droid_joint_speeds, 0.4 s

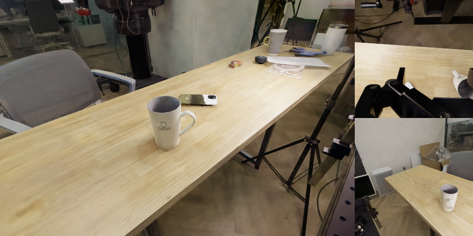R joints -8 -11 -7 -128 -12 104 -9, 402 -155 422, -27 -12 -96, 1 99 -13, 83. Camera 214 208 351, 61 -54 -58, -69 -72 -5

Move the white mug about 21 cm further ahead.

[0.08, 0.09, 0.11, -0.15, 0.08, 0.33, 0.17, 0.50]
